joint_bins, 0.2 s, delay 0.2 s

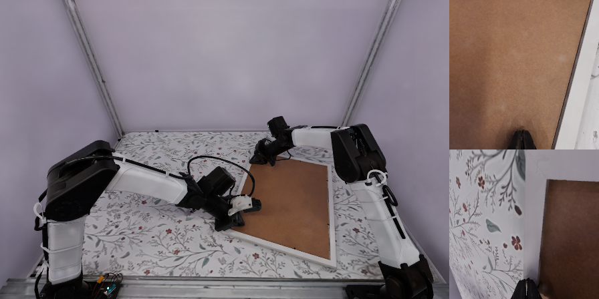R joints 23 141 110 -27 -31 49, 499 -91 29, 23 65 -73, -20 -70 -68, 0. L joints -58 115 67 -8 18 25, 205 -31 27, 3 -62 -78, -100 -2 -2, 0. Camera -179 3 650, 77 2 -63, 2 -100 -2

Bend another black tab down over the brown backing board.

127 127 126 127 128 126 0 128 128 129 127 128 128 0
